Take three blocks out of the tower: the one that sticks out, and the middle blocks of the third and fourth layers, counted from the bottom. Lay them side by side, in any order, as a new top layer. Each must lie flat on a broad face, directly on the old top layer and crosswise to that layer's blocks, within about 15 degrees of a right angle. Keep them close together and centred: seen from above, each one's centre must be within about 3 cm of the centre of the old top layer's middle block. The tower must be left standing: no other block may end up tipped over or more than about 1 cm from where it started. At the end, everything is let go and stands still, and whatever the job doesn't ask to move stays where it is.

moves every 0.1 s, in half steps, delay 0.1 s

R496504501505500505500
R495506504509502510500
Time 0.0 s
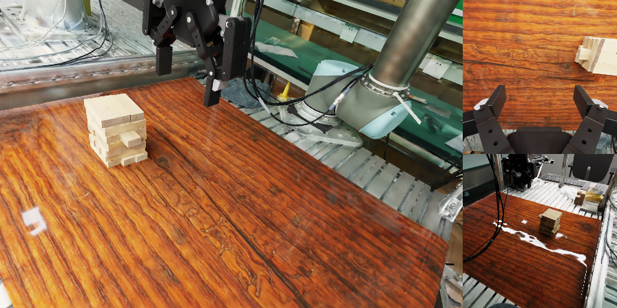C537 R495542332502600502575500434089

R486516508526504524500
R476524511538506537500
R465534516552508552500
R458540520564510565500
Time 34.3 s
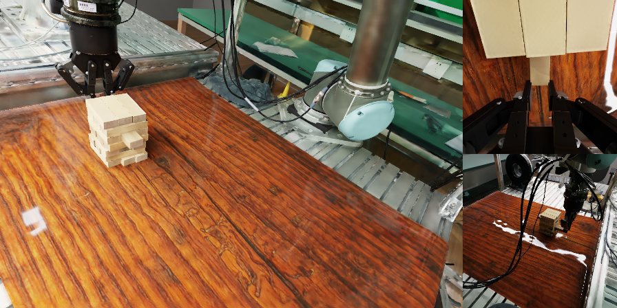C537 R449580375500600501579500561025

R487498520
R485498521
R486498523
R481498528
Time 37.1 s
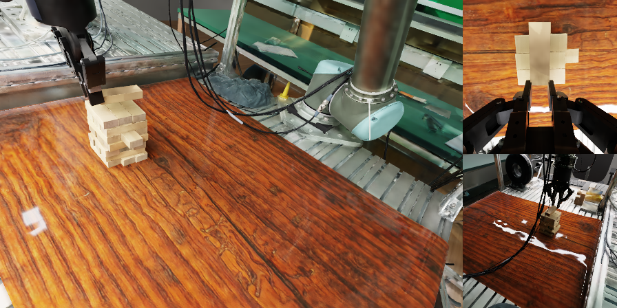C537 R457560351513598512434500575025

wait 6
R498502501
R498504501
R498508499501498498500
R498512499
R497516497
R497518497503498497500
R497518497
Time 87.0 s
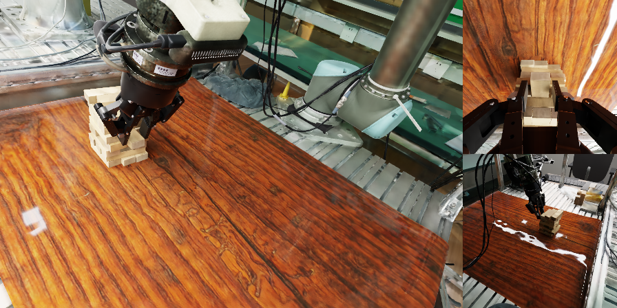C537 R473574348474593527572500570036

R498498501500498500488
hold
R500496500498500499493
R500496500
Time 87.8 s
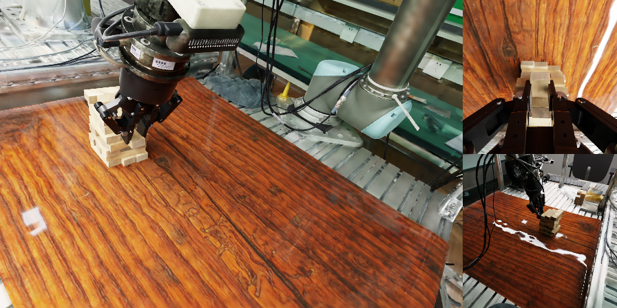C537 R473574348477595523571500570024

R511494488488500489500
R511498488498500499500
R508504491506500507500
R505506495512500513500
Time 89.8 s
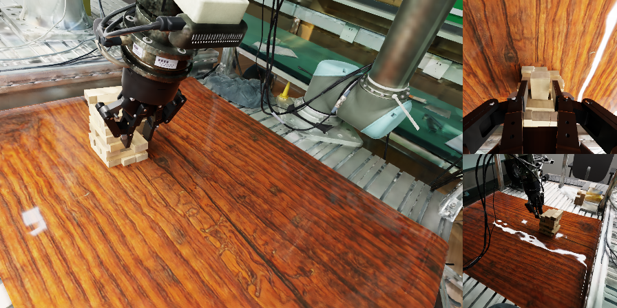C537 R475574346478595522571500570036

R492492509503500503500
R487490512505500505500
R485488513506500507500
R483490513506500507500
R483492513506502507500
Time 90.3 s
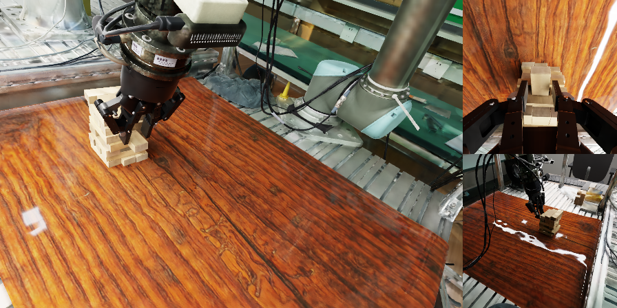C537 R474573347477594524571500570036

R486494510506502507500
R488496510505502505500
R491498507
R495498504
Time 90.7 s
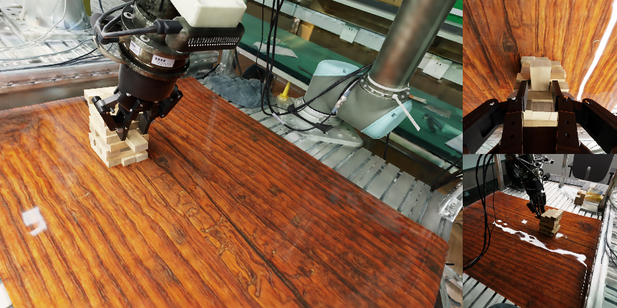C537 R472573349475593527572500570036

R499500498500500500500
R504500493498500499500
R515504481492498494500
R527508471488498489500
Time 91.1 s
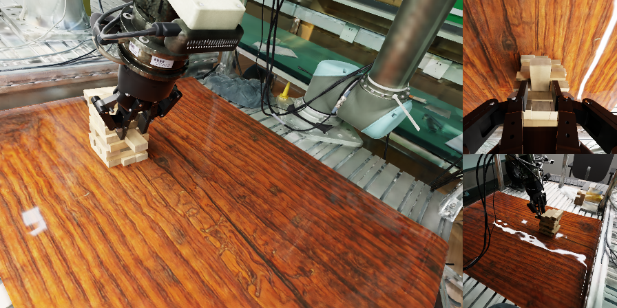C537 R472573349474593527572500570036

R535510463485498485500
R538510460483500484500
R533506463486500487500
R527504471487500489500
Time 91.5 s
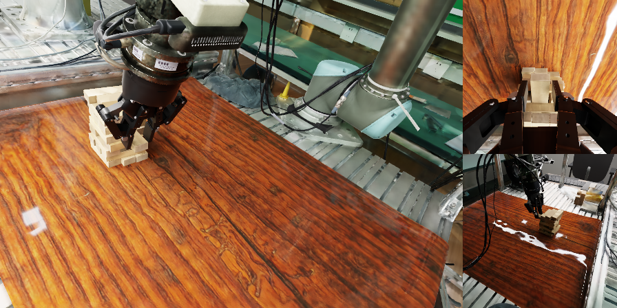C537 R476575345479595522571499570036

R517500481492500494500
R511498488495500495500
R505498495
R501496498
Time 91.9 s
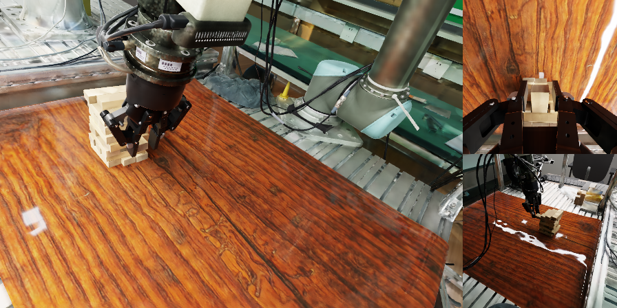C537 R478575342483597518571500570036

R499496498
R500496500
hold
hold
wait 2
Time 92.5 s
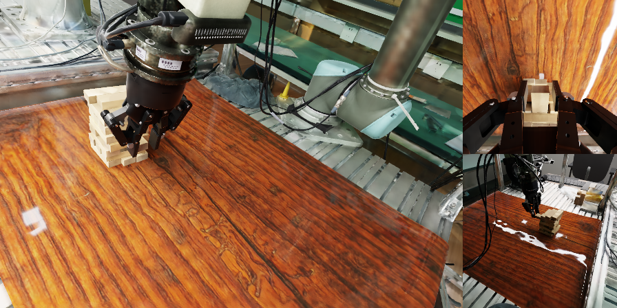C537 R479575342483597518571499570036

hold
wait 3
R500500500500500500488
R500500500500500500488
R500500500500500500488
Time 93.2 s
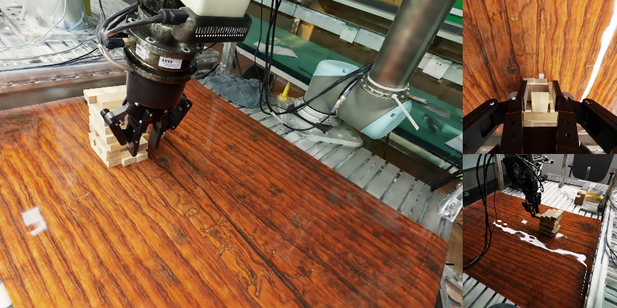C537 R479575342483597517571500570036

hold
R500500500498500499493
R500498500
R500496500491500492500
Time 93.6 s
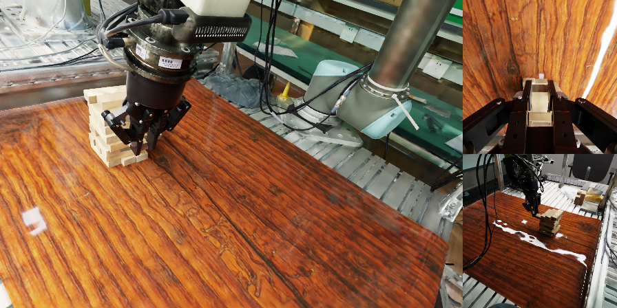C537 R479575342483597517571500570025

R500492500488500487500
R500490500482500482500
R499488498480500481500
R499486498477500479500
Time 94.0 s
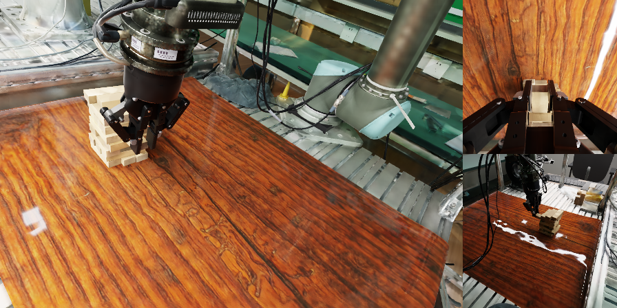C537 R479574342488598513571500570025

R501486498477500477500
R499486498479500479500
R499488498482500482500
R501492498486500487500
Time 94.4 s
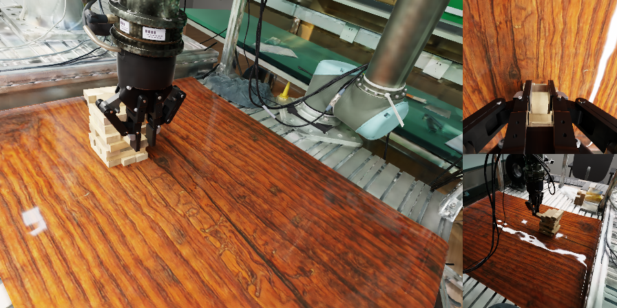C537 R479573342497600504571500570025

R503496497491500492500
R509498493495500495500
R511496488
R516494483497500497500
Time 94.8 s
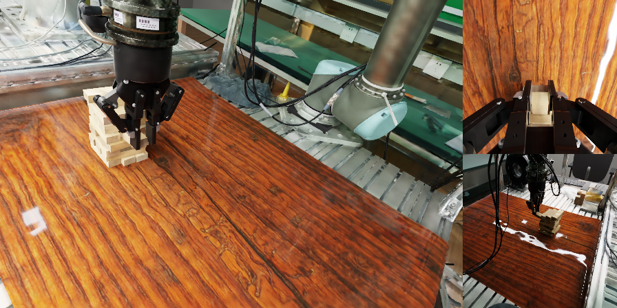C537 R479572341501600499571500570025

R519494480
R524494476
R526494474
R527496471
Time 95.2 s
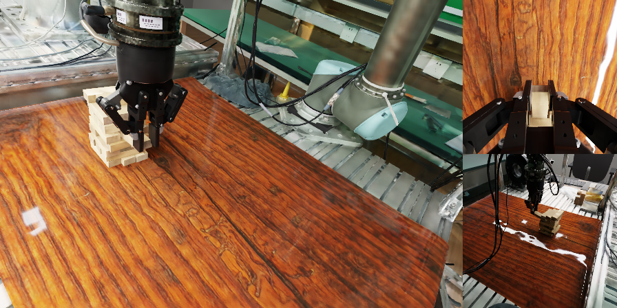C537 R481571339502600498571500570025

R529496471
R532494468
R536492465500502500500
R536482465505518503500
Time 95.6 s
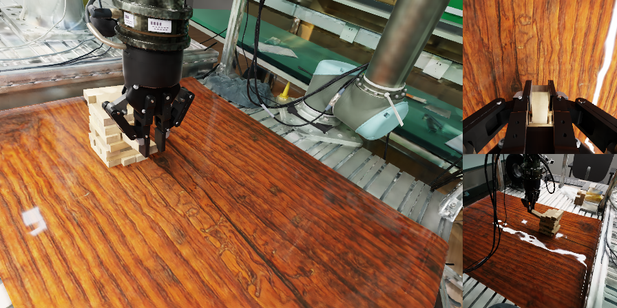C537 R484571337502600498571500570025

R536472465509534504500
R527450471519564509500
R521432477527590513500
R504424491530612512500
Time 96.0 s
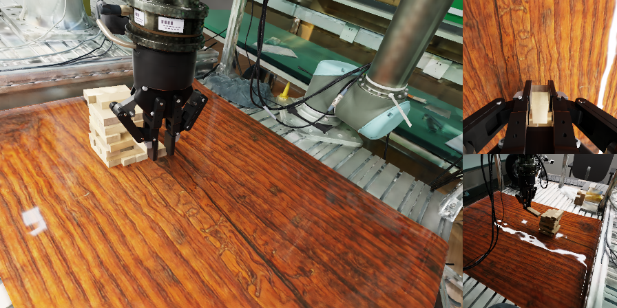C537 R488567332501600501580499560025

R486422502530626512500
R456432521526630509500
R431442534521632507500
R405462548514630504500
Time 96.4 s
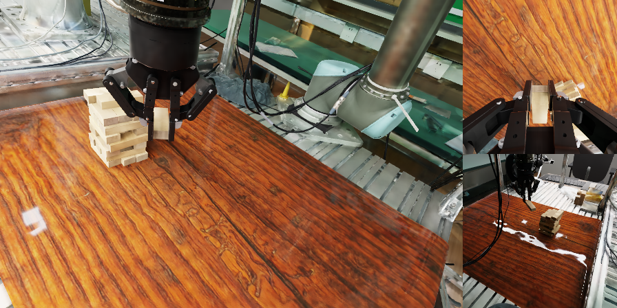C537 R487558332500599513599498514025

R387480557509630502500
R378502562504626501500
R376518560502624499500
R389528555502608499500
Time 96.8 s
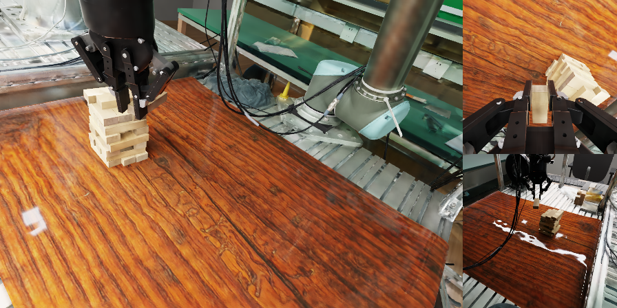C537 R474555338506599516592500461025

R404534548500594500500
R431532534500566500500
R453528524500544500500
R472520512500526500500
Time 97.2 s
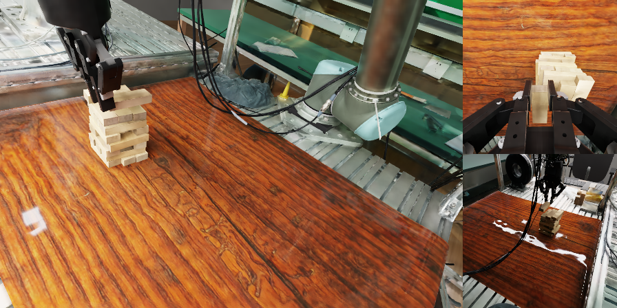C537 R463558344512599512570500428025

R483514507500514500500
R490508503502506499500
R496506501
R498504501
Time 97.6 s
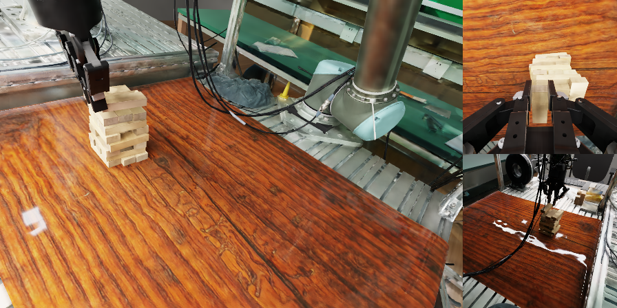C537 R460560345513599511564500423025

hold
hold
hold
hold
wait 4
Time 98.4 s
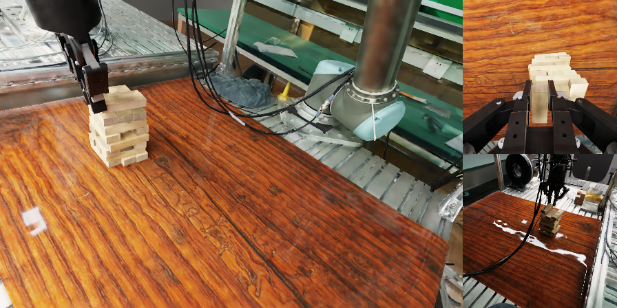C537 R460560345513598512564501423025

R498500501
R498502501
R495506504
R493510506
R492514509
R492518509
R492516509
R493516506
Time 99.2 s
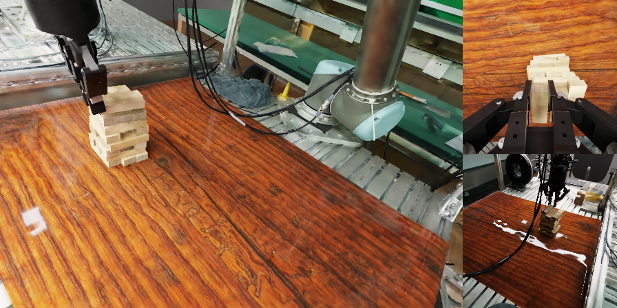C537 R459561346513598512564501423025

R495512505
R497510505
R499508504
R499506502
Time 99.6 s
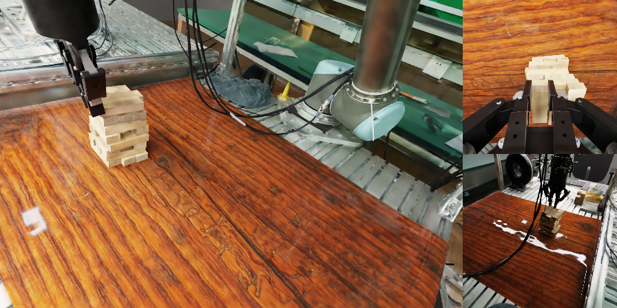C537 R459563346513598512564501423025

R499504502
hold
hold
R499502502499500498526
R501500502499500498526
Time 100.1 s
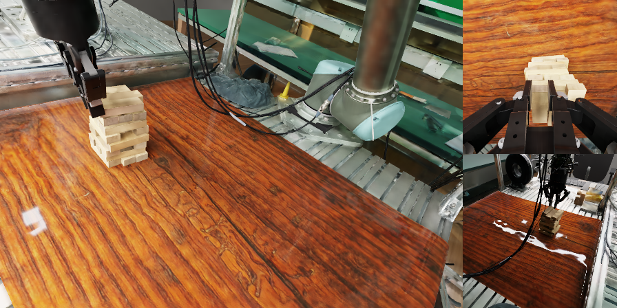C537 R459563346513598512564501423025

R500500500500498500526
R502498499500500500526
R499492498500500500519
R499486496
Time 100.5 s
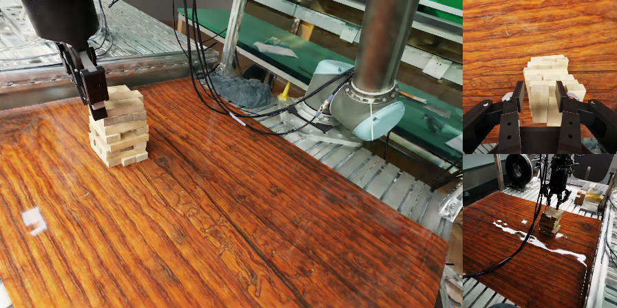C537 R459563347514598512564500423046

R500466492
R502452485
R514432469
R524418454
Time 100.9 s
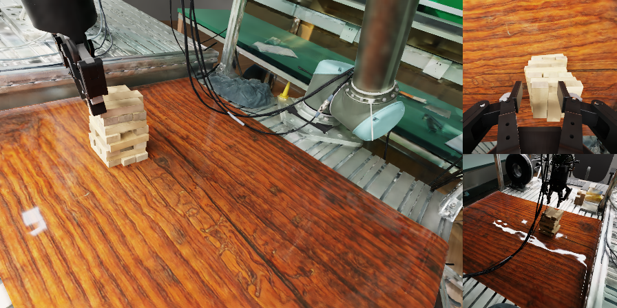C537 R458560346514598512564500423051

R537414440
R545414431
R543430440
R538444450
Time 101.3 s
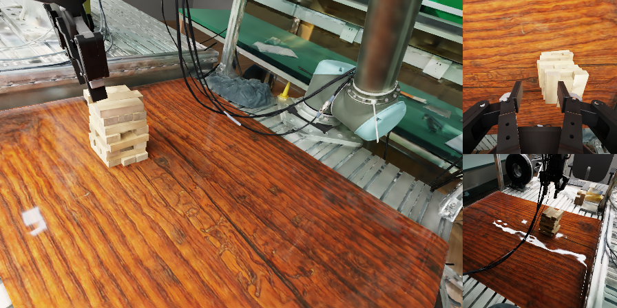C537 R462550340514598512564500423051

R526464466
R517478479
R509488487
R506494492
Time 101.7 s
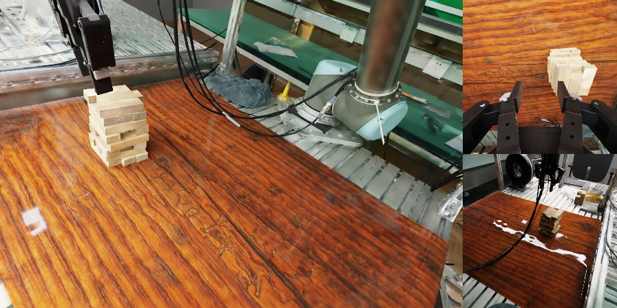C537 R465545335514598512564500423051

R503498495
R503500497
hold
hold
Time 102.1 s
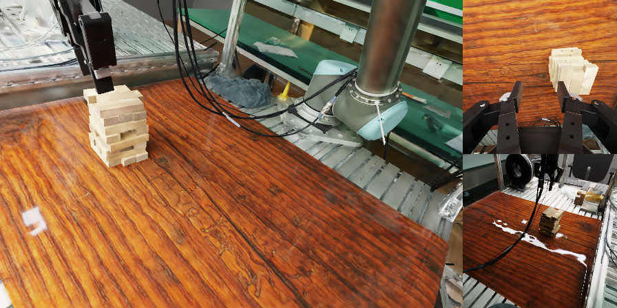C537 R466544335514598512564500423051

hold
hold
hold
hold
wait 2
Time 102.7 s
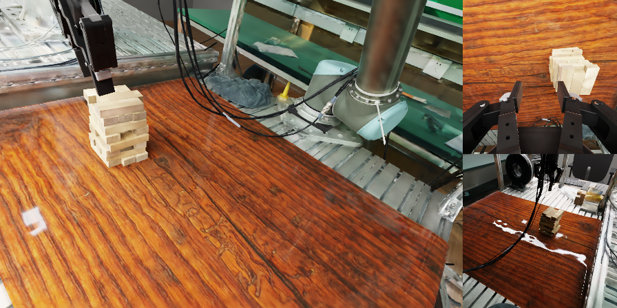C537 R466545335514598512564500423051

hold
hold
hold
hold
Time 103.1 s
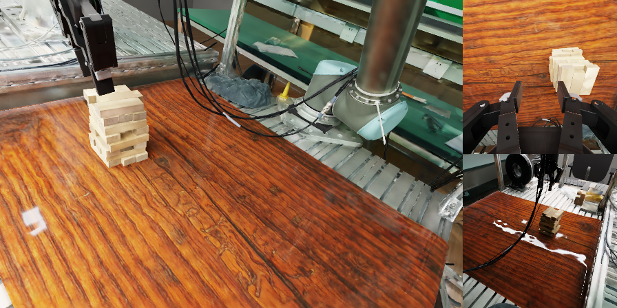C537 R466545335514598512564500423051

hold
hold
hold
hold
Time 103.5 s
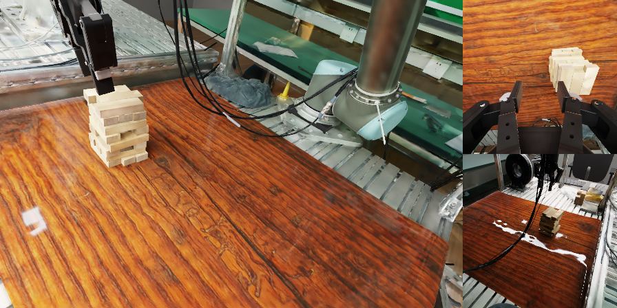C537 R466545335514598512564500423051

hold
hold
hold
hold
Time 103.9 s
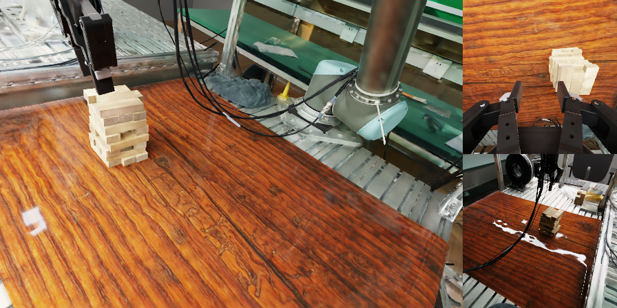C537 R466545335514598512564500423051

done
